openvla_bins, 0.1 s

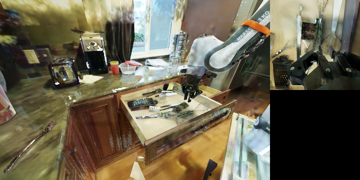R 328 57 628, 3 88 48, 38 43 -82, 27. Camera 336, -3 -88 -48

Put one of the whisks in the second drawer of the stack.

128 136 133 128 128 128 74
